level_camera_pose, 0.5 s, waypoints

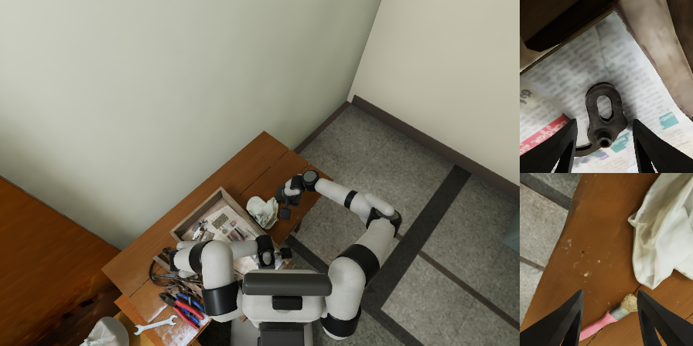R 105 1110 511, 0 100 0, -98 0 21, 43. L 8 1225 282, 1 100 -1, 18 -1 -98, 45. Camera 1244, -1 86 51, 100 1 0
R526778378500600500402500521043 L502806320501600499518499402045

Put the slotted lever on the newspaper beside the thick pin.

R526778378500600500402500521044 L502806320501600499518499402001
